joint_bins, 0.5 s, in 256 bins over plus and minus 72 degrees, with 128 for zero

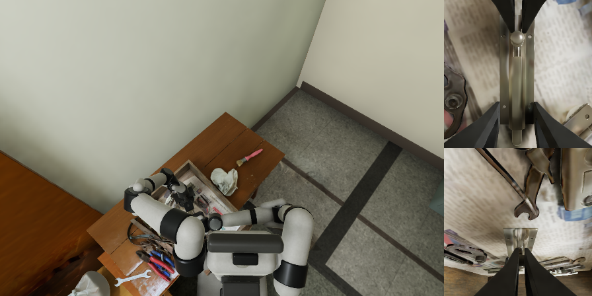R joints -24 5 -94 -101 -101 -15 -77, 211 212 37, 43 23 -87, -46 89 1, 5. L joints -57 48 -92 -71 -27 -47 -42, 282 246 21, -36 -17 -92, -45 89 1, 31. Camera -95 44 1244, 51 2 -86, 2 -100 -1

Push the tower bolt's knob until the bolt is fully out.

128 126 130 130 129 126 129 12 128 128 128 128 128 128 128 0
